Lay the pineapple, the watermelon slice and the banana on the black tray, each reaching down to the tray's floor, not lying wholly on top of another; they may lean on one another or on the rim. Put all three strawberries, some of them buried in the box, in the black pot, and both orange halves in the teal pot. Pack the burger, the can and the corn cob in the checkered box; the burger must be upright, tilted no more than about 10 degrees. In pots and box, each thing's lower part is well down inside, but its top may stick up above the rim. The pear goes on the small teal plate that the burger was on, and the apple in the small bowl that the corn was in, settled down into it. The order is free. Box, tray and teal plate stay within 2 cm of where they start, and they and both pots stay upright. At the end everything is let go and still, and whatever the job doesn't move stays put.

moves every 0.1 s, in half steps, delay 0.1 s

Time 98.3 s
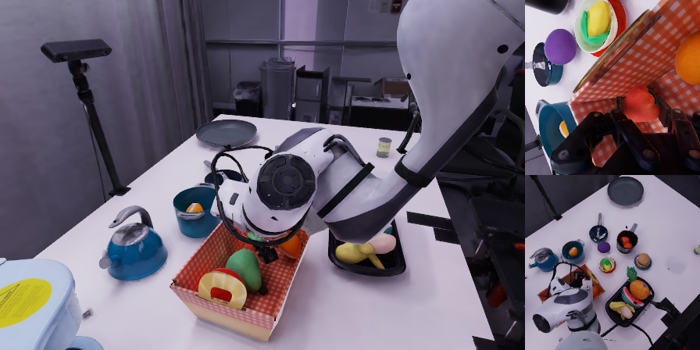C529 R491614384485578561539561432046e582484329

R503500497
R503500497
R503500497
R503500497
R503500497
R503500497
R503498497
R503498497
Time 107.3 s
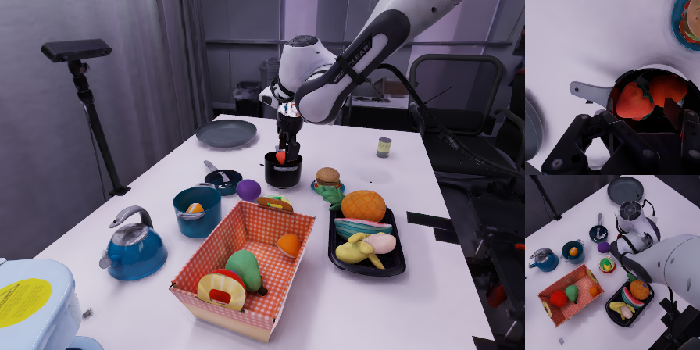C529 R514603460494595530519530407068e596483376

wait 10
R500484496
R502466490
R504428482503502499500
R505396474504506495500
R510372452506512492500
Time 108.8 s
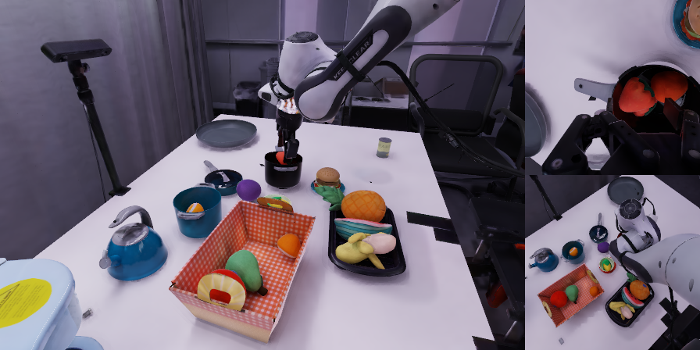C529 R513599460493595530519531407067e596481374

R517360436509516489500
R518372410510520487500
R521392389512522488500
R517430363513524486500
R516460345515524487500
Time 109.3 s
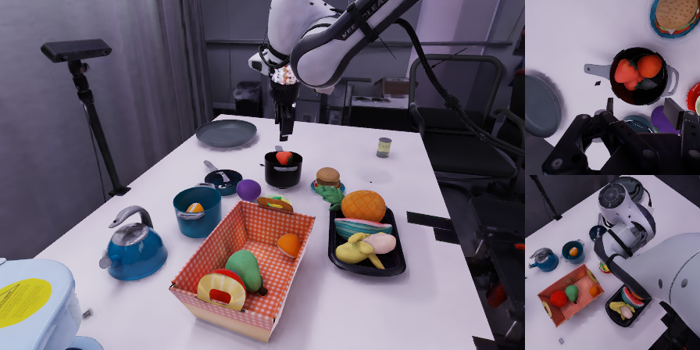C529 R510578448499594535513535407067e599469363

R510486334516526488500
R509500331518526488500
R507504335520526489500
R506504339522526490500
R502506346522526490495
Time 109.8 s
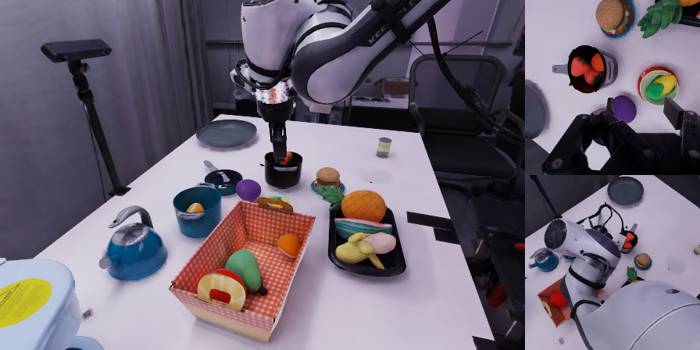C529 R507578414510590541504541409067e598463347

R499508349524526491495
R494520355526524492495
R487532361527524492500
R479546368527524492500
R472556374529522493500
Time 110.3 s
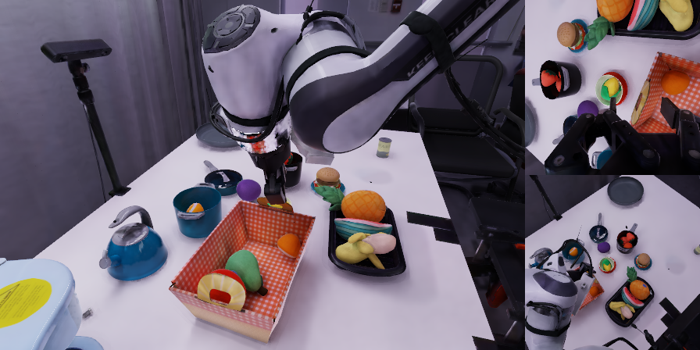C529 R507583381522585548496549413061e594466333

R470554395527520494500
R471550413524518495500
R474534445521516498500
R477520468515514500500
R481504489510512502500
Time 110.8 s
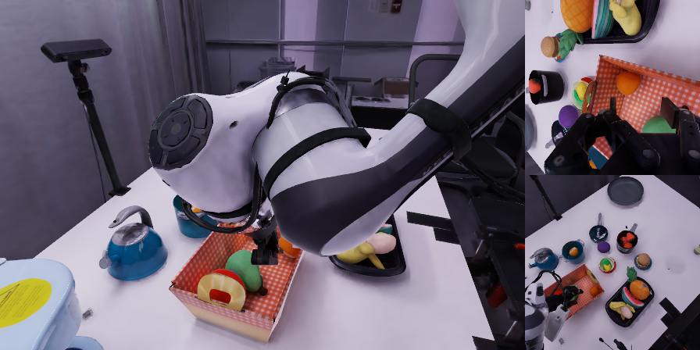C529 R504593360529578555492559420061e587477323

R487494499508510501500
R492490503505508502500
R495490502504508502500
R497492503504508502500
R497492503504508502500
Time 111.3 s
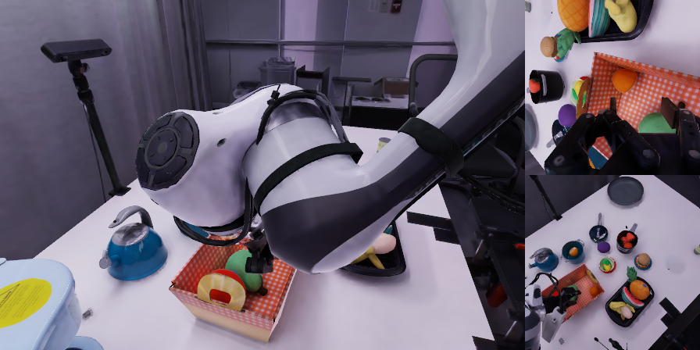C529 R503594359529577556490561421061e586480321

R497494503504506502500
R496498500
hold
hold
hold
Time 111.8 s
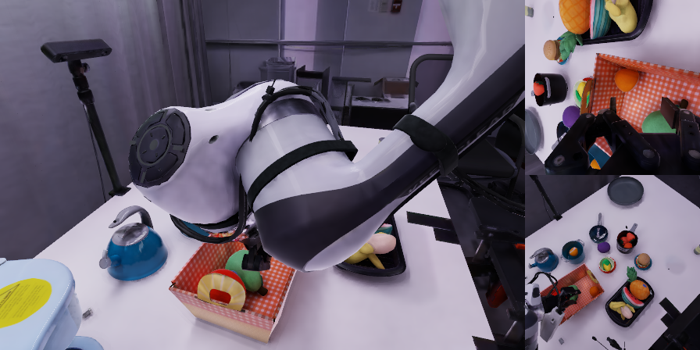C529 R502593360530577557488562423061e585480321

hold
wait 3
R505510509501500498500
R509522519
R515546535503500497500
R521564551506500496500
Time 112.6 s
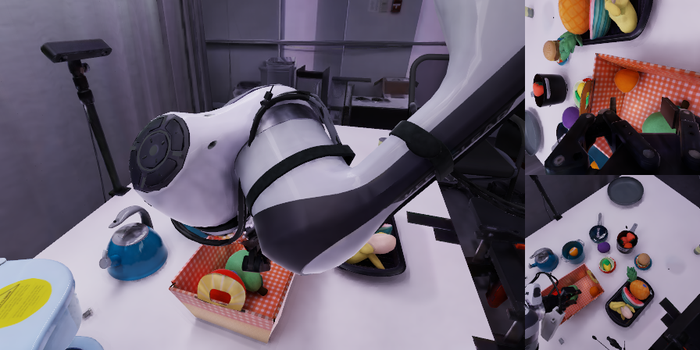C529 R503595361531576557488563423061e584482322

R523574558505498498500
R521576562505496502500
R518566558505494504500
R519554552505494504500
R517544545503494503500
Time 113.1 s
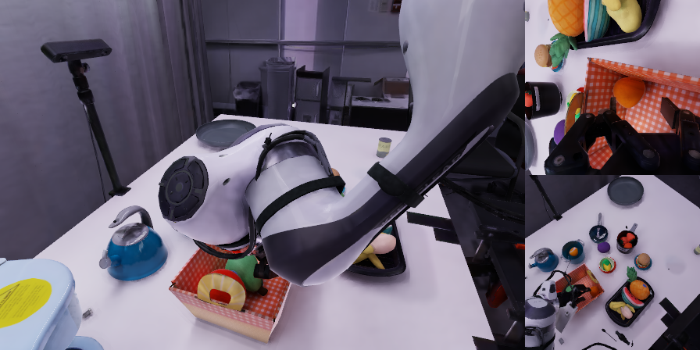C529 R507607369535574557488564424061e581487324

R516540542503494503500
R513530536503492503500
R510524533505492504500
R506514522504492506500
R502506516502492505500
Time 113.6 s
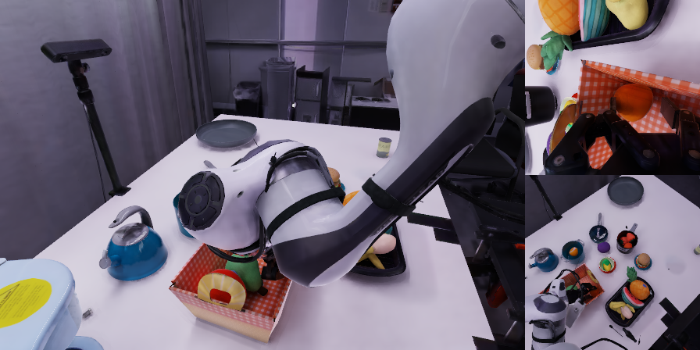C529 R510614374535574557488564424061e580490326

R501502512502492505500
R501500512503494503500
R501498512503494503500
R501498512503494503500
R500496509503494503460
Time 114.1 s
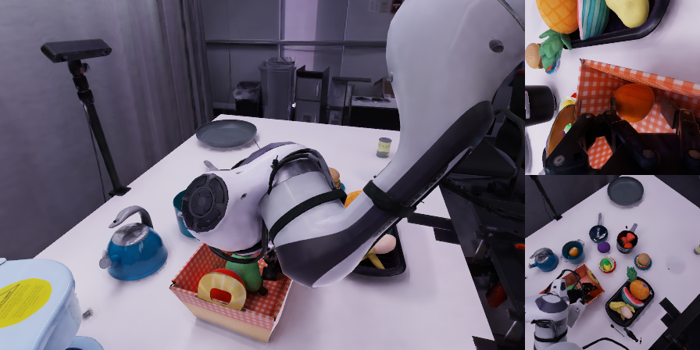C529 R510615375534574558488564424061e580490326

R501492503501496503460
R503492497502498501460
R502490495500498500460
R503492493500500500461
R503492493500500500461
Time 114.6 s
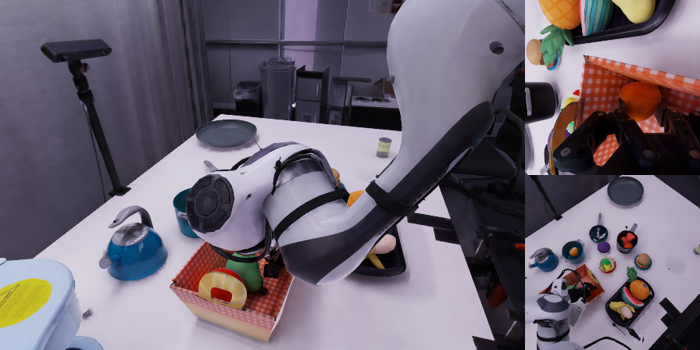C529 R510615377533574559489565425040e580489326

R503492493500500500461
R503492493
R503492493
R504494495
R503496497
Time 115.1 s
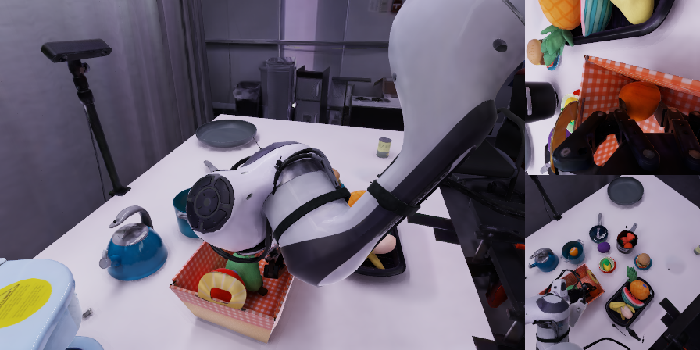C529 R510615376532574559489565425040e580489326

R504498502
hold
hold
hold
hold
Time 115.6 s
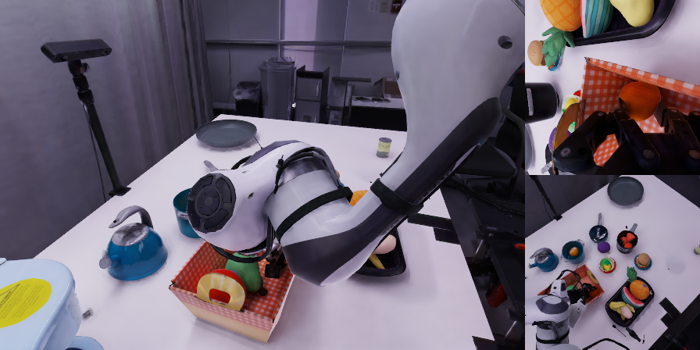C529 R510614376532574559489565425040e581488325

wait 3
R495494496
R491486492
R489470491
R488454488
R491428490497500503490
R497406492491500505490
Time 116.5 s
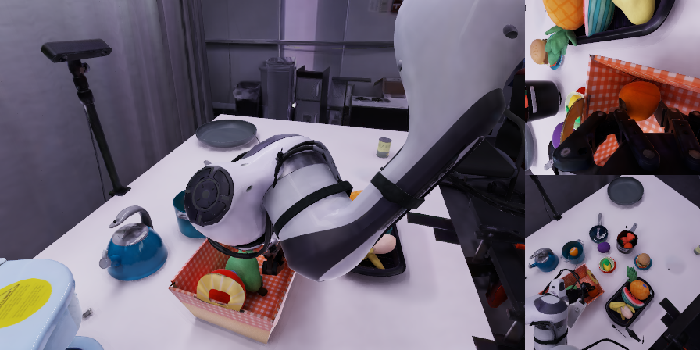C529 R509611375531575559487565425040e582485326

R504374495484500511490
R511350496478498516490
R501338503470498519490
R492334508465498524490
R458370530463498525490
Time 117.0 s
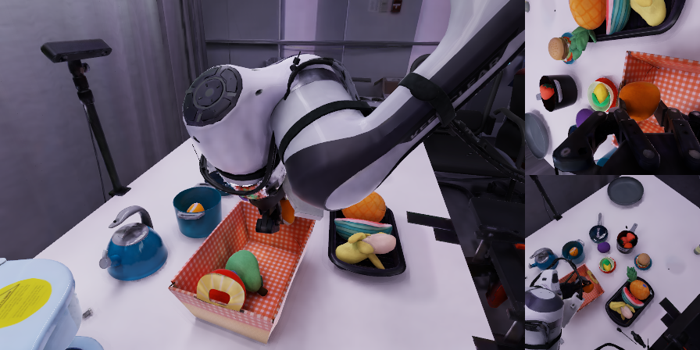C529 R506587376523582552481557420040e591471329

R430408546465498526490
R410468555468496523490
R396512557471496520490
R390542552475496517490
R384556550478496516490
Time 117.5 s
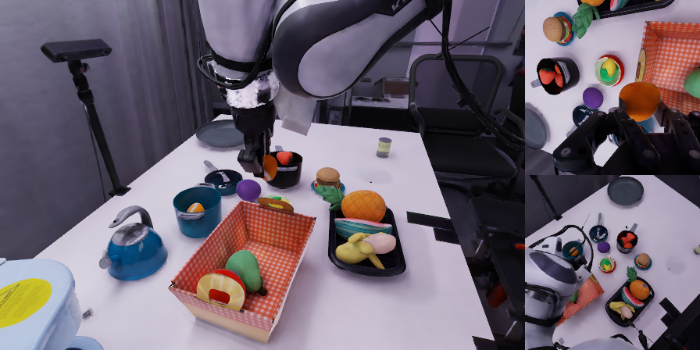C529 R496571385509593535472536411040e597463338

R383560547478496516490
R384560545479496517490
R388556545479496517490
R393552545480496515490
R398552543480496515490
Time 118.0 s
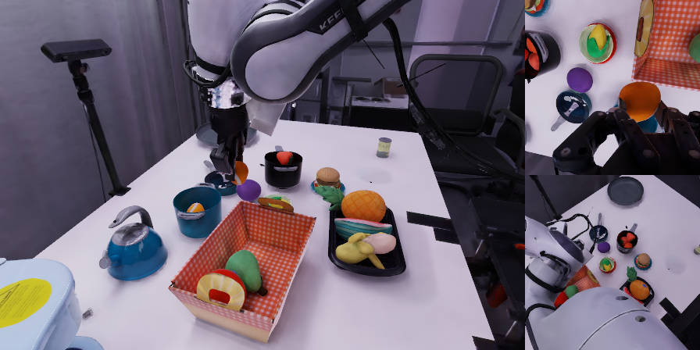C529 R481579394500597524469522408040e589474347

R401554542482496516490
R407558538482496516490
R410562535482496516490
R417572529482496516490
R424580528482496516490
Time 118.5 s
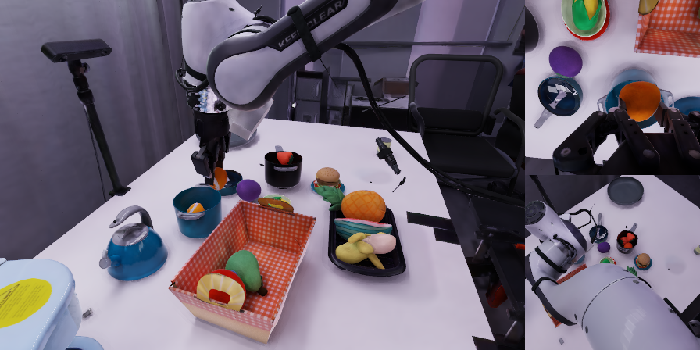C529 R469587401492599514467511406040e583487355

R438588521485496515490
R450592515487496514490
R461586509491496511490
R468578503492496508490
R473560501495496507490
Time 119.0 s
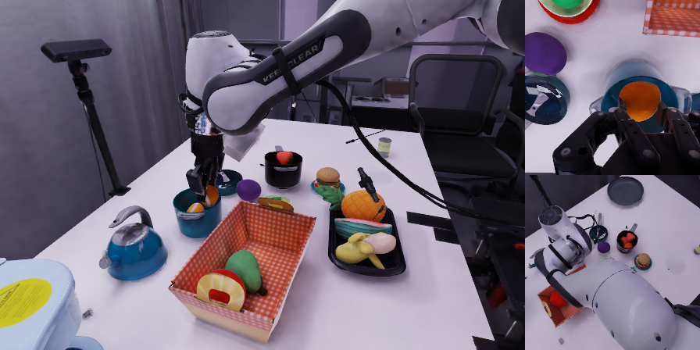C529 R464601404487599508466503406040e580501360

R474546499495496507490
R478530501495496507490
R479520502496496505490
R481514503496496505490
R481512503496496505490
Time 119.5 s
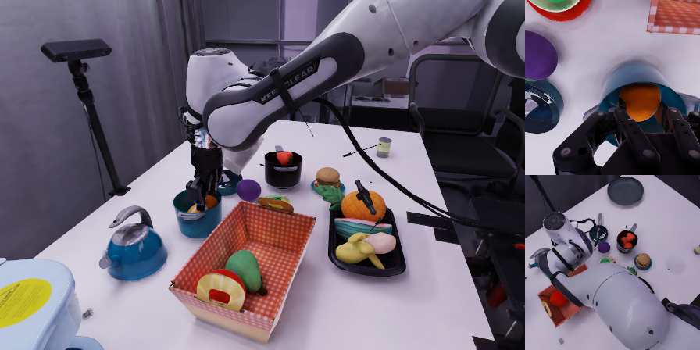C529 R463606404486599508466503406040e579506360

R484512502494496504490
R484514502494496504490
R488512503497496503490
R489506504
R491500500
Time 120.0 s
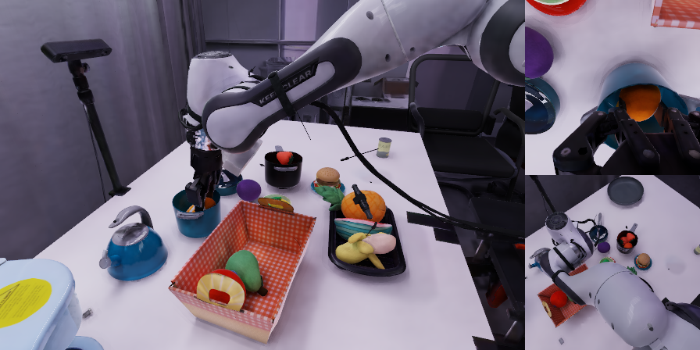C529 R461608404484599506468501405040e579509361

R495494498
R497492497
R499490497
R501492498
R503494499
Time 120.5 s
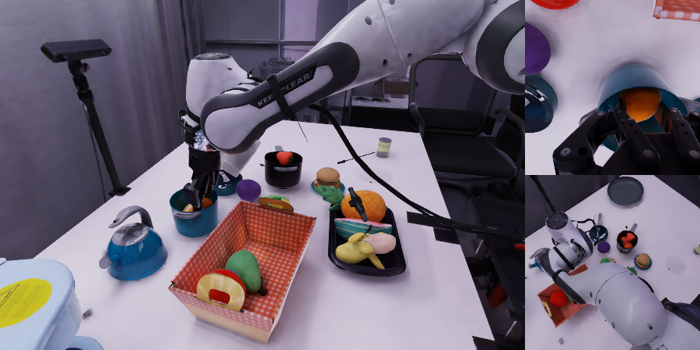C529 R460608404484598506468500405040e579511361

R503498499
R504498500
R503498499
R503498499
R503498499
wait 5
R504498500
R504498502500500500521
R504498502500500500521
R504498500500500500521
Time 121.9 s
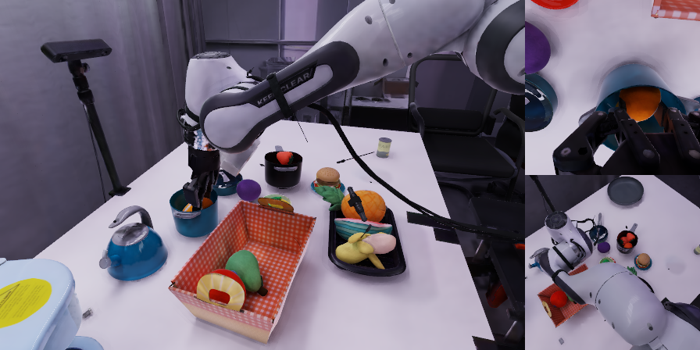C529 R460608404484598506469500405043e579511361

R504500500500500500514
R504500500500500500505
hold
hold
hold
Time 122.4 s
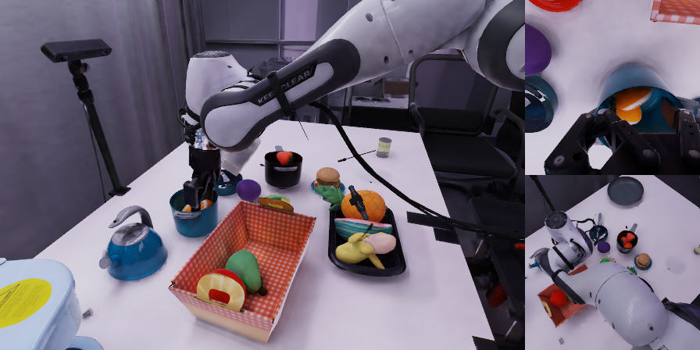C529 R461608404484599505468500405061e579510361

hold
R497502503
R497502503
R497502503
R497500503
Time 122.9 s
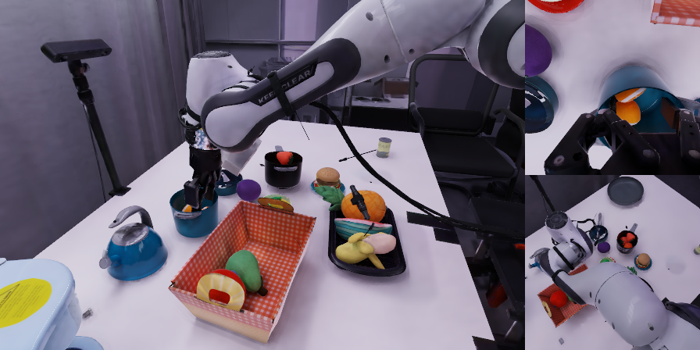C529 R461608404484599505468500405061e579509361

hold
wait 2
R501482498
R503462497
R515436500498504499500
R528414501497506497500
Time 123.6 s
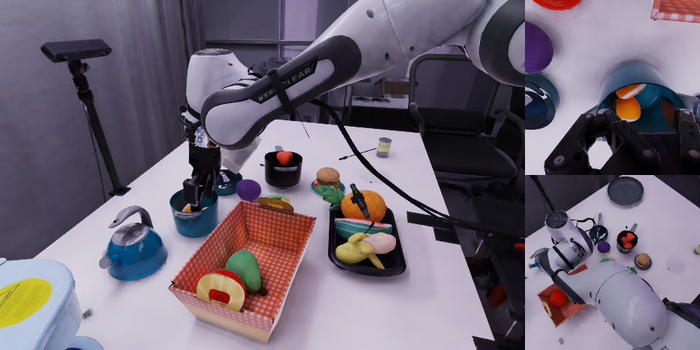C529 R460606404483598506468500405061e580507361

R555418513496510494500
R580428522495514491500
R608452532493518490500
R625468540491520490500
R639480546493522490507
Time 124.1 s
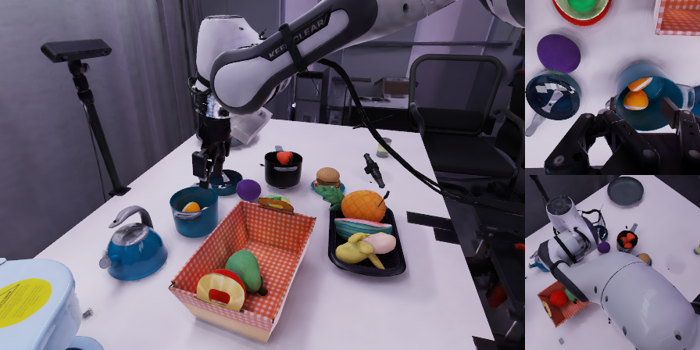C529 R469593410485599505463500407061e584493362

R647484547493522490507
R657486550492524492510
R663484552492526492500
R668484554492526492508
R669484557494524493500
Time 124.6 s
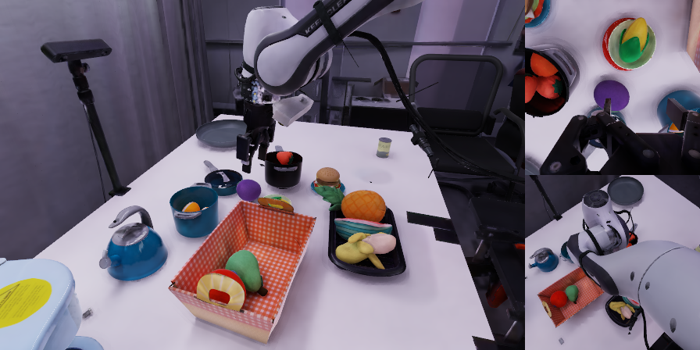C529 R495591424491600504450499414073e594476366

R666486555494524493508
R663488557494522493500
R657492556496522494507
R650494555496522494500
R626496547497518497507
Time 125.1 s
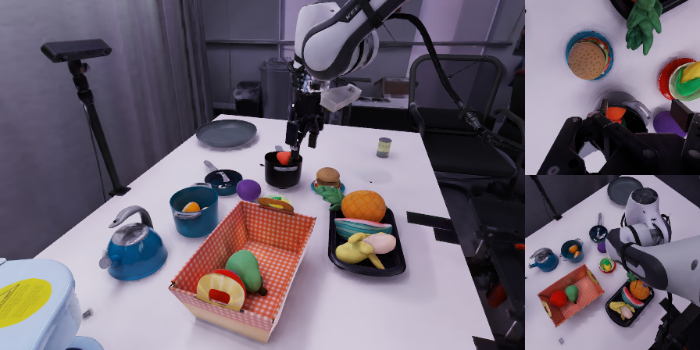C529 R528590438498600501436500423083e605465369

R603498539497516497500
R566496525498510499500
R536496513
R509494504
R495494498
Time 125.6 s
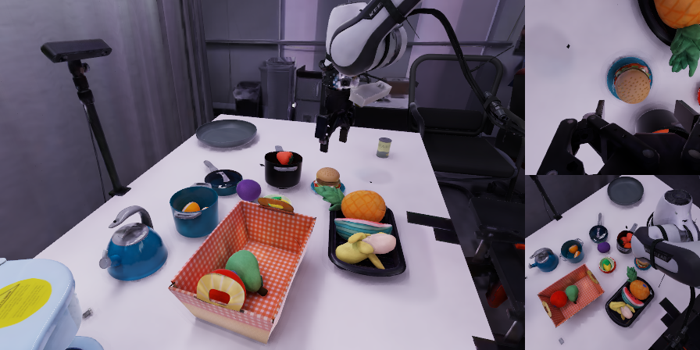C529 R547591446501600500429500430088e611461370

R488494497
R486494498
R486494498
R485494500
R486494498
R487496499
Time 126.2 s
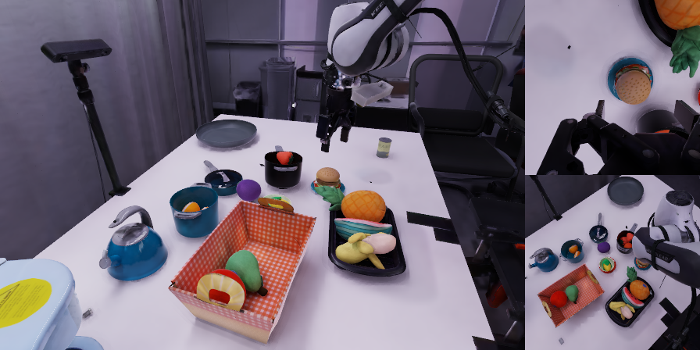C529 R547591446500600500429500430088e612461370

R493498501
R497498503
R498500504
R500500504
R500500504
R500500504
R500500504
hold
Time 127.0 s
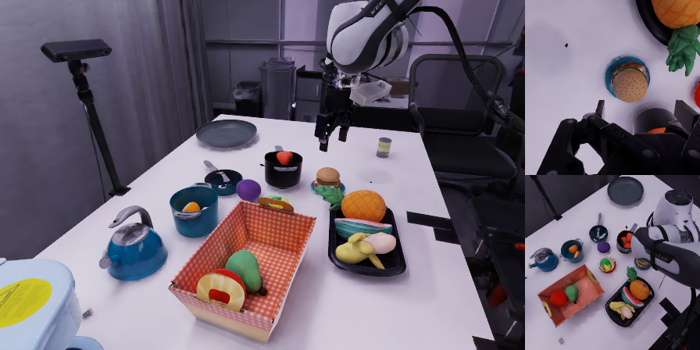C529 R546590445500600500429500430088e612460370

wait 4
R499518502
R497532501
R497562503
R494586504
R493600506
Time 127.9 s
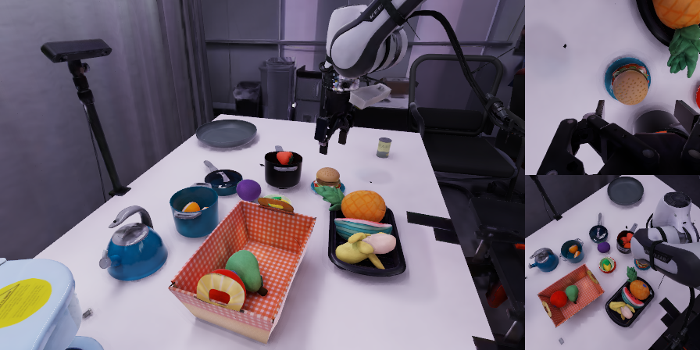C529 R546593445500600500429500429088e611462371

R492604508
R492594509
R490582509
R490570509
R490564507
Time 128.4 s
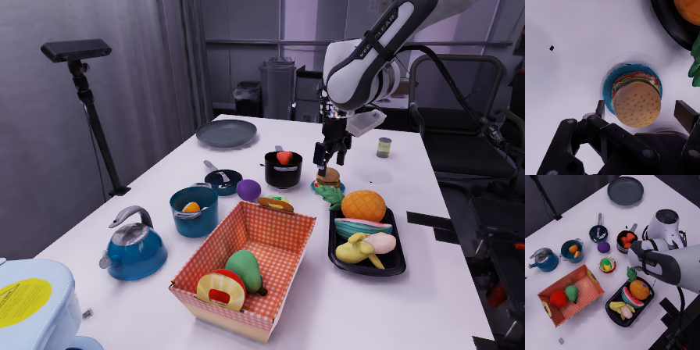C529 R546610445501600500429501429088e606470376

R490552507
R493542506
R493526506
R493516506
R493508506
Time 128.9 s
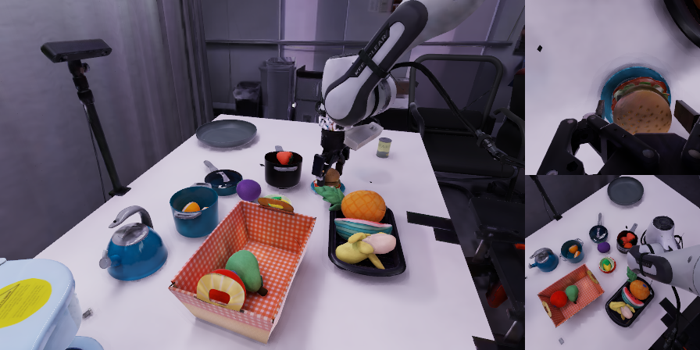C529 R546617445501600500429501429088e603475378

R493506506
R494506504
R495508502
R495504502500502500460
R497502501500502500460
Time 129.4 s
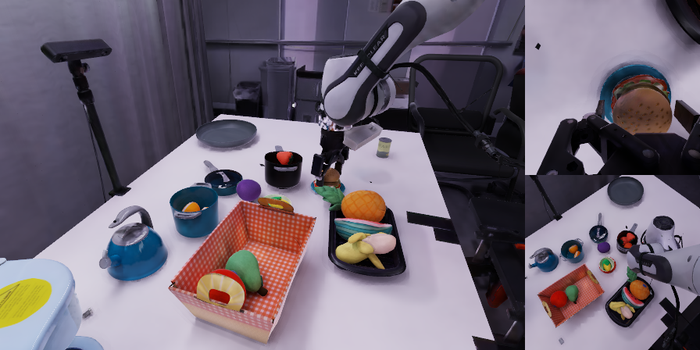C529 R546618445500600500429500429087e603475379

R497498501500500500460
R500498500500500500460
R500498500501500498460
R503500499501500498460
R503500499501500498460
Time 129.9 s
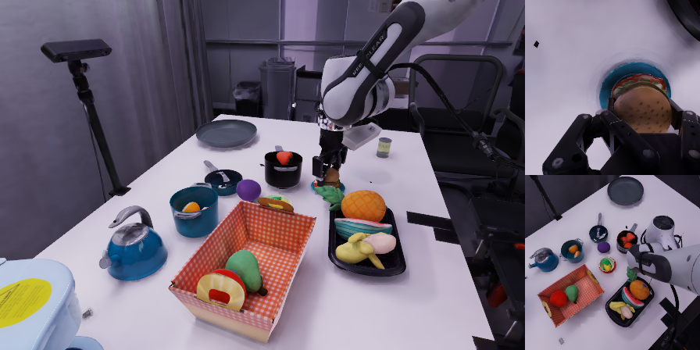C529 R545618445500600500429500430065e603475379

R503500499501500498460
R501484498
R503468499
R503442499
R505418498
R509388495
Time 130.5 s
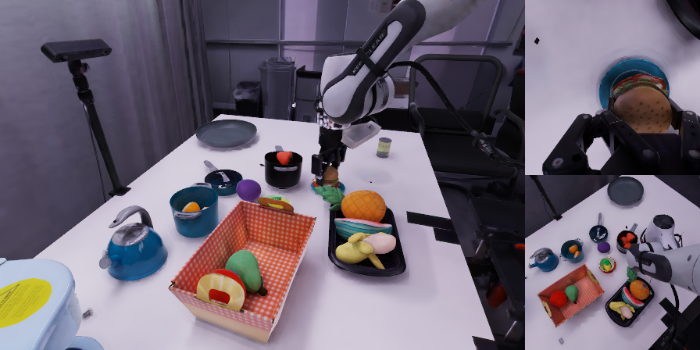C529 R544615446499600501429500429065e604474378

R513366490497498497490
R517344486498482495490
R522328484499468493490
R523320477500456491490
R524316471500450489490
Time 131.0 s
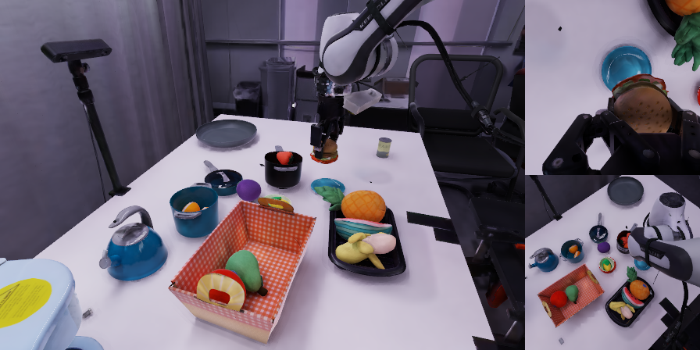C529 R541592447498600500436499423065e610464373

R508328447500446489490
R490340423500444491490
R465378391500444491490
R448412370500444491490
R438450357500444489490
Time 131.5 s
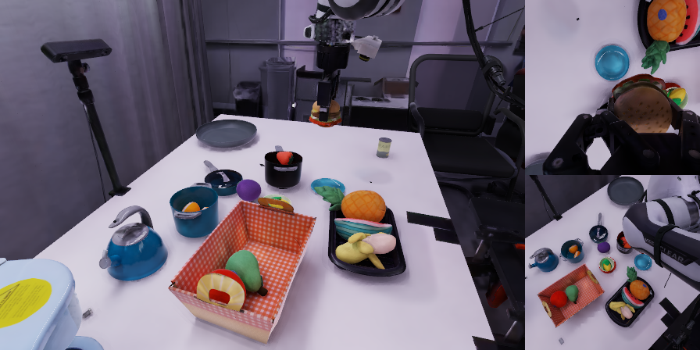C529 R536563437500600500465500406065e618453363

R438478353500444489490
R439492355502446490490
R441496360502446490490
R444494364502446490490
R441494367502446490490
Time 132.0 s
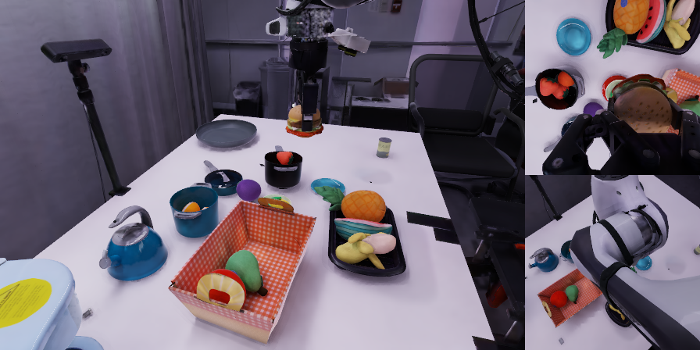C529 R519560407503600499500499400065e616451355

R436502371502446490490
R430514375502446490490
R434550392502446490490
R436582406502446490490
R454622440500446489490
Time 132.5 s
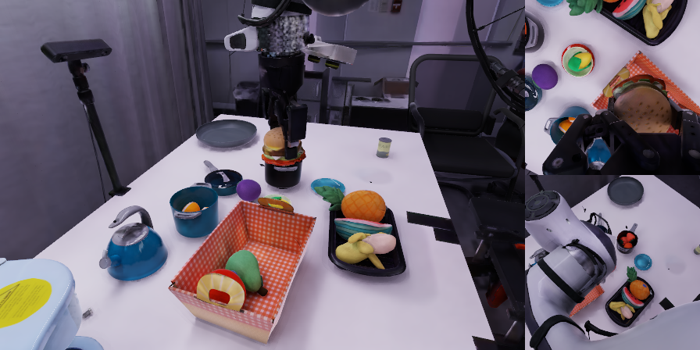C529 R506563380506600500535498406065e610454351

R464648467501444492490
R474660495501446494490
R483660510500448496490
R485640513501462498490
R485620513502474501490
